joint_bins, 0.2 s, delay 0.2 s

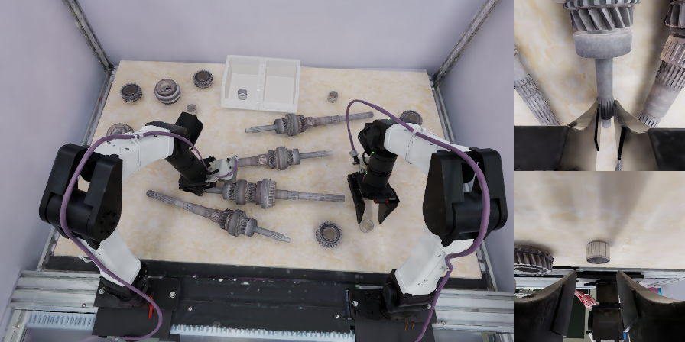R joints 8 107 69 -71 -1 5, 210 -269 48, -35 -1 -94, 5 -100 -1, 53. L joints -17 102 62 -48 24 76, 278 184 25, -10 -40 -91, -99 7 8, 17. Camera -81 16 840, 46 2 -89, 4 -100 0

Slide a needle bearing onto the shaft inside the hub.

128 128 128 128 128 128 148 128 128 128 128 128 128 0
